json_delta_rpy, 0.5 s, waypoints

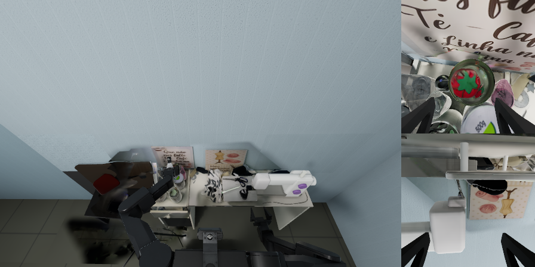R 335 -322 116, 99 9 -10, -9 100 0, 82. L 599 276 171, 66 9 -75, 14 -99 0, 68. Camera -42 7 1292, 67 4 -74, 2 -100 -3

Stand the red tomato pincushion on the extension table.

{"right": {"position": {"x": 0.1, "y": 0.0, "z": -0.3}, "grip": 0.83}, "left": {"position": {"x": 34.0, "y": 8.7, "z": -33.2}, "rotation": {"roll": 0.1, "pitch": -0.1, "yaw": 0.7}, "grip": 0.70}}
